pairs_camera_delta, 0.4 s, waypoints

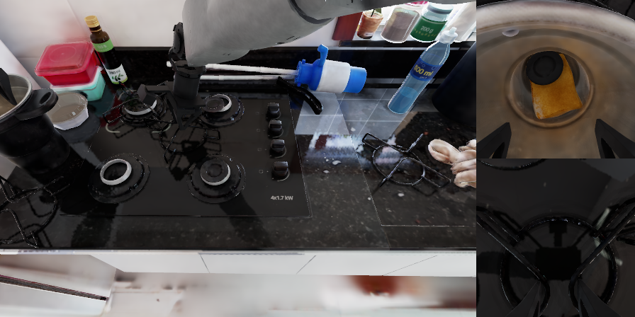R -153 -96 624, -29 69 66, -49 -70 52, 32. L -509 -97 492, 8 63 78, -38 74 -56, 73. Base. Head 0 54. Camera 505, 0 -59 -81

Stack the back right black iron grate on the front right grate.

R: position x=+13 y=-1 z=-17 rotation rx=-0.8 ry=+0.2 rz=+0.3 grip=-32 | L: position x=+2 y=-10 z=-17 rotation rx=-1.0 ry=+0.1 rz=+0.0 grip=+1 | base forward=+0 left=+0 turn_left=+0.0
